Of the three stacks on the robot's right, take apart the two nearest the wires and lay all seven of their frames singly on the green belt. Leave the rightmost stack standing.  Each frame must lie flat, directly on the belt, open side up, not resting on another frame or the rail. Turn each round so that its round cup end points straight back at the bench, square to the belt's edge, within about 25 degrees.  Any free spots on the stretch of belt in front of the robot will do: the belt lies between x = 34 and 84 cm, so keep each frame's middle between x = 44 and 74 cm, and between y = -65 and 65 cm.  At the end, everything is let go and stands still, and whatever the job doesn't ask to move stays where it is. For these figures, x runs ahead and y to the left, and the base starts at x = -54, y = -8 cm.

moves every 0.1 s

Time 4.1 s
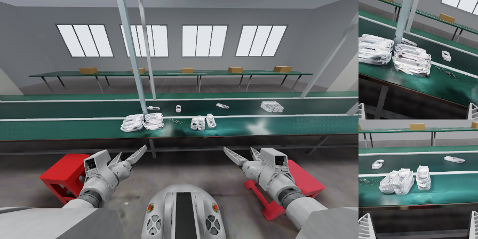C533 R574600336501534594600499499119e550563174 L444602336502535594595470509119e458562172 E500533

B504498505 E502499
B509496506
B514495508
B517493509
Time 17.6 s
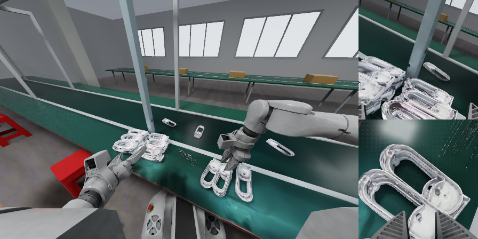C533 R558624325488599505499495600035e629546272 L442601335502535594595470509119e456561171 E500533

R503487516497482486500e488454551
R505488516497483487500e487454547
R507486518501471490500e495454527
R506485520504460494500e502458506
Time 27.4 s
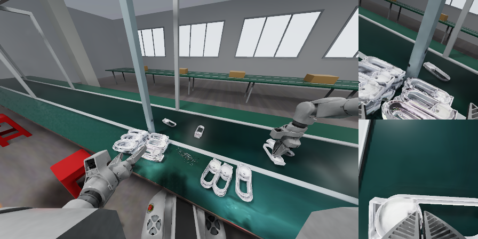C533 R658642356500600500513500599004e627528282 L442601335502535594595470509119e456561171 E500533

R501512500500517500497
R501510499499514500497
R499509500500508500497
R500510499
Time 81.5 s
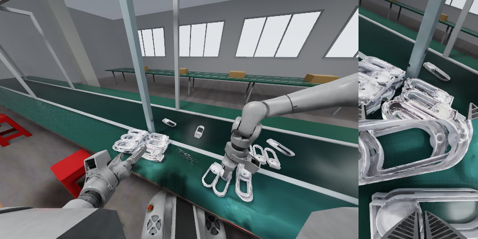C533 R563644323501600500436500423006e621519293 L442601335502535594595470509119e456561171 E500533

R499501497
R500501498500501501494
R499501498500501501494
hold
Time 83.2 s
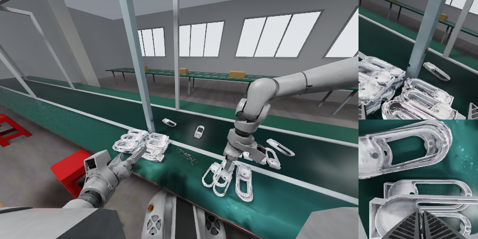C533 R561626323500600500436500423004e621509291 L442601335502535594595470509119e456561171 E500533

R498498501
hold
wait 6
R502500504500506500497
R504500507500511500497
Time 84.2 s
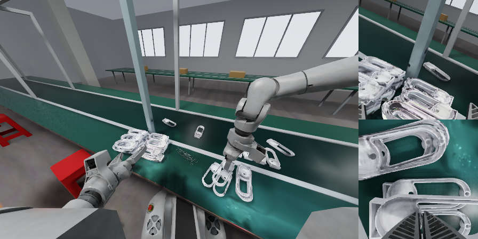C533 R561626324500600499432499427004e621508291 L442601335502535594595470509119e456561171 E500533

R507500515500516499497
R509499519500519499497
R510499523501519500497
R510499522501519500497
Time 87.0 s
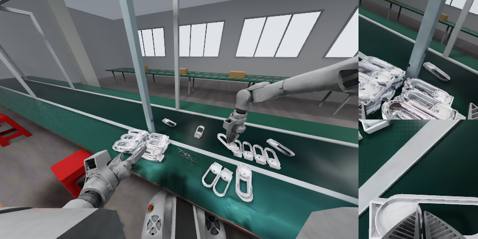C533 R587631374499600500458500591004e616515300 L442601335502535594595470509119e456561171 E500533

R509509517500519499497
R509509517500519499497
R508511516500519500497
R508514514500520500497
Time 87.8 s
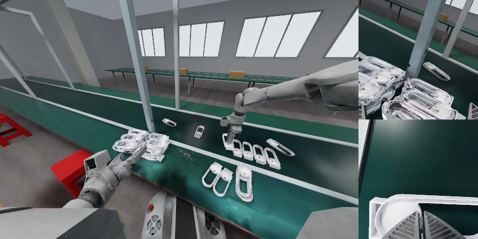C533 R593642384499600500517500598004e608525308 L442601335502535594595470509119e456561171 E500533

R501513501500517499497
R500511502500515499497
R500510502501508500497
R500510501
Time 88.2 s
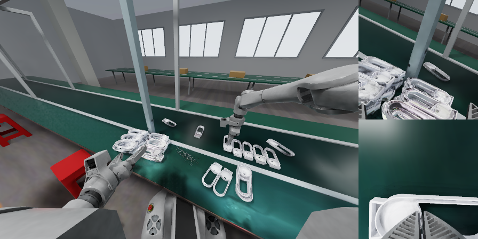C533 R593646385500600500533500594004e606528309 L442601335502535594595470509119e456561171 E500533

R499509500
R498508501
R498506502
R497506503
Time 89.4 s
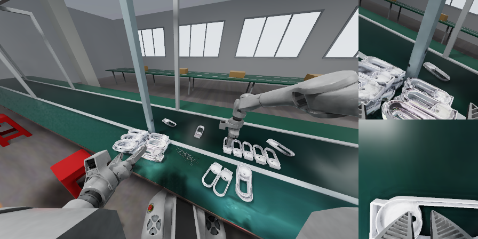C533 R593650385500600500533500594022e605531309 L442601335502535594595470509119e456561171 E500533

hold
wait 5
R501492500501500499511
R501484500501500499511
R503477502501495499507
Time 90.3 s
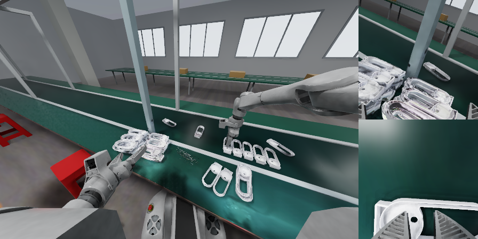C533 R592648385499600500532500595031e606530309 L442601335502535594595470509119e456561171 E500533

R503475500500489499500
R498474498500484500500
R495474496500482500500
R491478492500481501500
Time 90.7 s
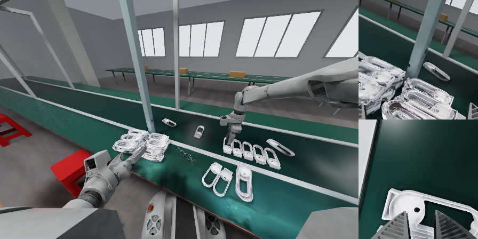C533 R591637383500600500509500600032e609522307 L442601335502535594595470509119e456561171 E500533

R488481489501480501500
R487485486501480500500
R485488485500481500500
R484490485500481500500
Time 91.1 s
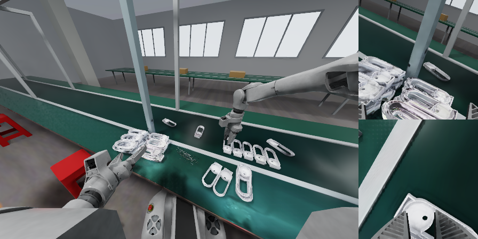C533 R585632377500600500480500598032e613516303 L442601335502535594595470509119e456561171 E500533

R484491484500480500500
R483491483500480500500
R484491483500481500500
R484492483500481501500
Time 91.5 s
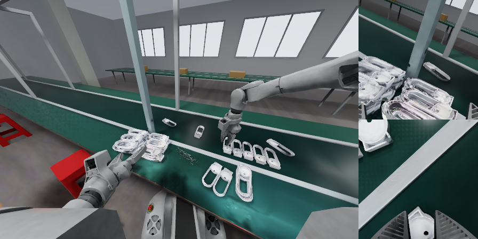C533 R579630371500600500457500590032e614513301 L442601335502535594595470509119e456561171 E500533

R484494483500481501500
R484495482500480500500
R484495482500480500500
R483496482500481500500
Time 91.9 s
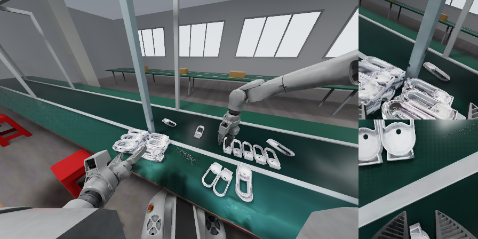C533 R572627363500600500430500572032e616510299 L442601335502535594595470509119e456561171 E500533

R483497482500481500500
R483498481500480501500
R484499481500480501500
R484500481500480500500
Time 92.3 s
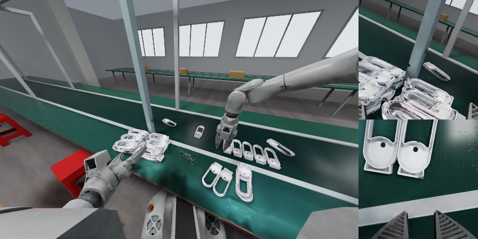C533 R565627356500600500413500549032e616508298 L442601335502535594595470509119e456561171 E500533

R484500481500481500500
R484501480500481501500
R484502480500480501500
R484503479500480500500
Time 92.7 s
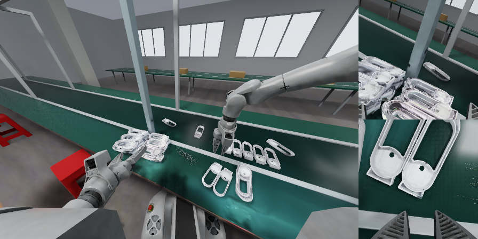C533 R559627350500600500403500526032e615506298 L442601335502535594595470509119e456561171 E500533

R484503479500480500500
R483504480499480500500
R483504481499480500500
R485507482500480501500e497507505
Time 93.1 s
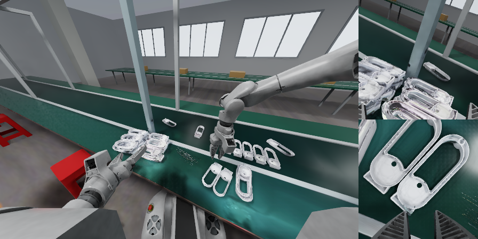C533 R553629342501600501400501494032e613506301 L442601335502535594595470509119e456561171 E500533

R487508483500480501500e498509504
R490508484499481500500
R491507487498481500500
R492506489499480500500
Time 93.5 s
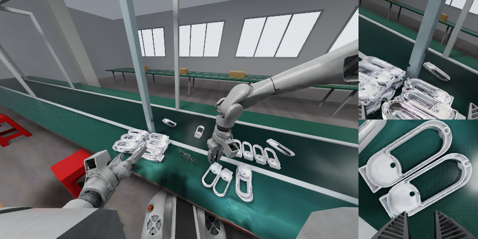C533 R549632337501600501406501466032e611508303 L442601335502535594595470509119e456561171 E500533

R494506491499480500500
R494505490499481501500
R496505492499483500500e498509504
R496504493499489500500
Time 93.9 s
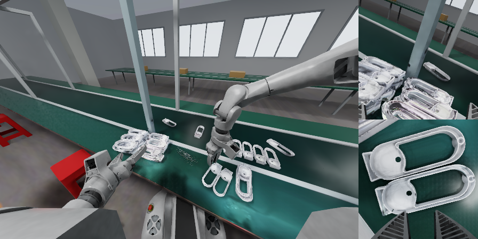C533 R547633336500600501417501445032e609509305 L442601335502535594595470509119e456561171 E500533

R497505492498489500500
R497504494499487501500
R498503494499488500500
R497503493499488500500
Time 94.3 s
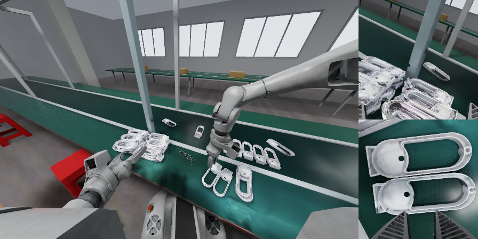C533 R546635334500600500427501432032e608511306 L442601335502535594595470509119e456561171 E500533

R496504494499487500500
R498503494499492500500
R499501495
R499500497
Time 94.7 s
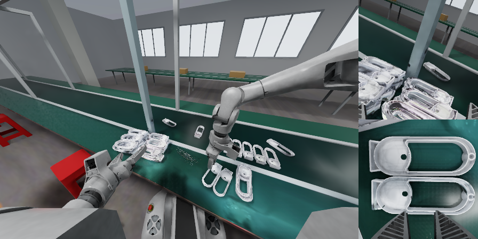C533 R546636333501600500435501424032e607512307 L442601335502535594595470509119e456561171 E500533

hold
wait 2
R505505499500501501500
R511509499500503501500
R514514497499504500500
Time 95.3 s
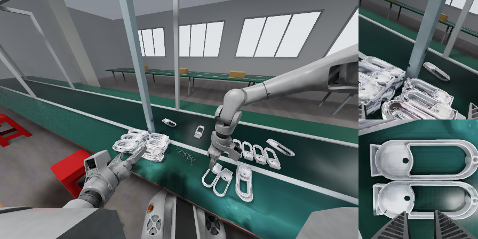C533 R548638333500600500434500425032e609514306 L442601335502535594595470509119e456561171 E500533

R512515498499504500500
R509517498500503500500
R507518499
R505518499
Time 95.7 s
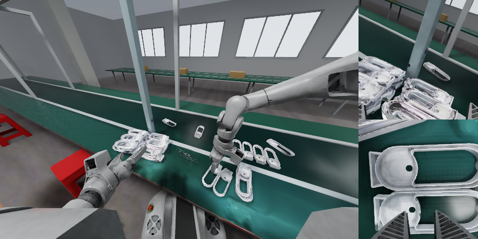C533 R552644333500600500432501427032e611518304 L442601335502535594595470509119e456561171 E500533

R503518498
R502514498499501500488
R501510498499501500488
R500506500500500500482
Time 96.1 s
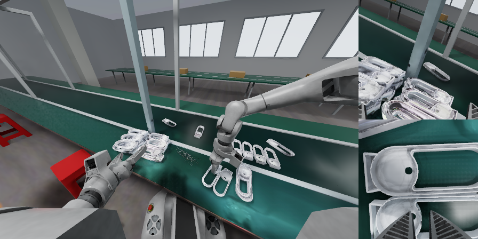C533 R552648332500600500432500427016e611520305 L442601335502535594595470509119e456561171 E500533

R500503499500500500489e502505498
hold
R502501499
hold
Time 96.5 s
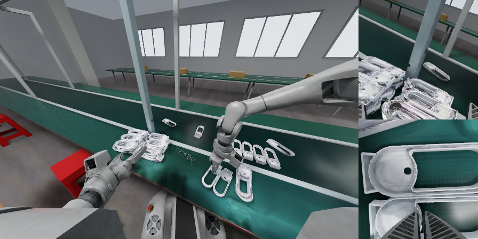C533 R552649332500600500432500427006e611521304 L442601335502535594595470509119e456561171 E500533

hold
R501500500500500500494
R501500500500500500494
hold
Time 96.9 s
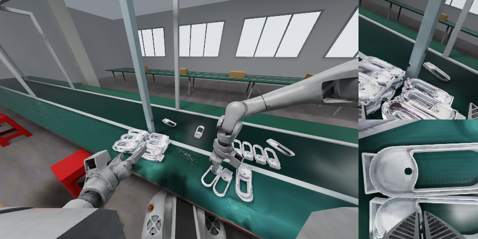C533 R552649332500600500432500427004e612521304 L442601335502535594595470509119e456561171 E500533

hold
hold
R500494500
R500488500
R496476503
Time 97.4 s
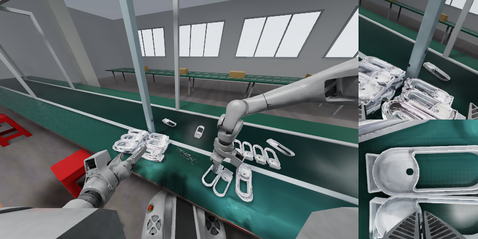C533 R553646332500600500432500427004e612520304 L442601335502535594595470509119e456561171 E500533

R493468505
R494464506
R495464505
R497465504
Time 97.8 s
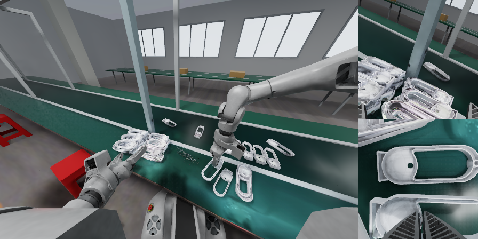C533 R551633333500600499432500427004e611513304 L442601335502535594595470509119e456561171 E500533

R498466502
R498479501
R498491502
R499497499
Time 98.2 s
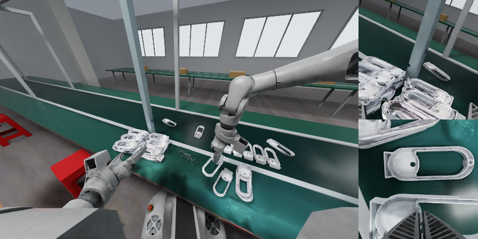C533 R551626334501600500432500427004e612509303 L442601335502535594595470509119e456561171 E500533

R498498499
R498498499
R498499499
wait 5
R501500504500506500497
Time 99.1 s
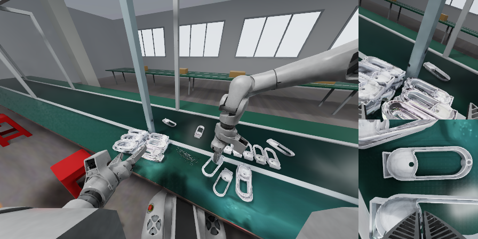C533 R551626334500600499431500428004e612508303 L442601335502535594595470509119e456561171 E500533

R503500507500512500497
R507500514501516500497
R508500518501518500497
R509501520501519500497
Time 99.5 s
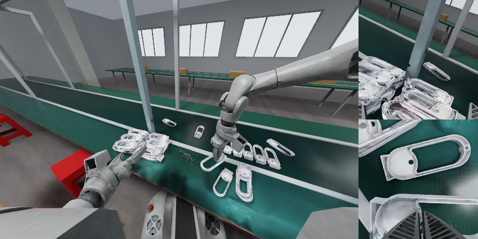C533 R553626339500600499416499446004e612507302 L442601335502535594595470509119e456561171 E500533

R509501520500520500497
R509501519500520500497
R510501520501519499497
R510502519501519499497
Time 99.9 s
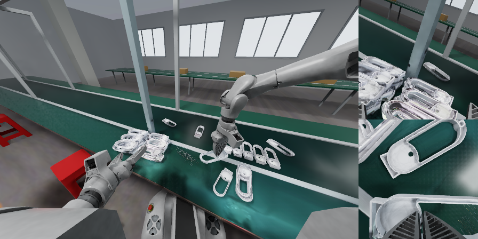C533 R556626346499600499404499471004e612507302 L442601335502535594595470509119e456561171 E500533

R509502519500520500497
R510502519500520500497e502507500
R511503519501520499497e502509500
R509504517500520500497
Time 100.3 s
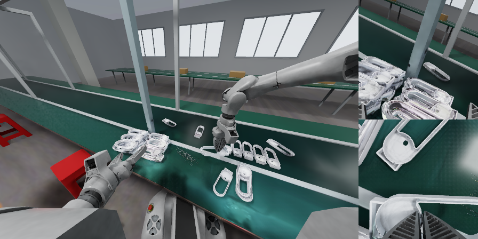C533 R559626353499600500400499499004e613509302 L442601335502535594595470509119e456561171 E500533

R508503517500519500497
R510504518500519499497
R511505516500520499497
R511506516500520499497
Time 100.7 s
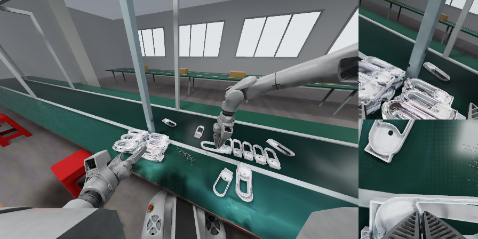C533 R562626361499600500404499527004e612510303 L442601335502535594595470509119e456561171 E500533

R511506516500520499497
R511506516499520499497
R511505516499520500497
R510505517500519500497
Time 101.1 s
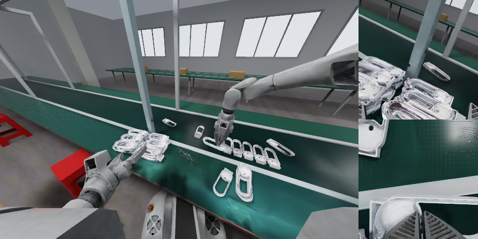C533 R565627366499600499413500550004e611511304 L442601335502535594595470509119e456561171 E500533

R510506517500519499497
R509506517500520499497
R509506516500520499497
R510507516500519499497
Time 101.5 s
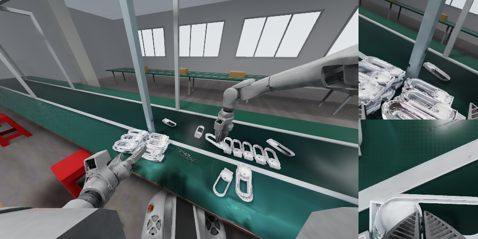C533 R568629374499600500433500574004e609514306 L442601335502535594595470509119e456561171 E500533

R509508516500519500497
R509509515500520500497
R510509515500520499497
R510509515499519499497
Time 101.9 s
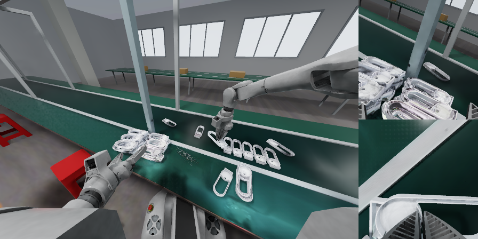C533 R571631380499600501453499588004e607517308 L442601335502535594595470509119e456561171 E500533

R509509514499519499497
R509511514500520499497
R509511514500520499497
R509513513500519499497
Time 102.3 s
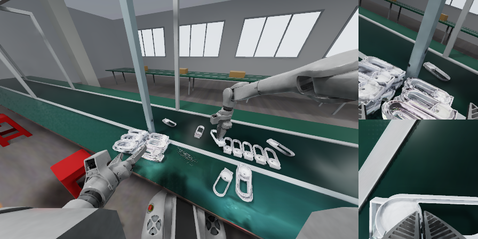C533 R574633387499600500479499598004e603521311 L442601335502535594595470509119e456561171 E500533

R508516512499519500497
R506519509499520500497
R506521506499520499497
R505519503500519499497
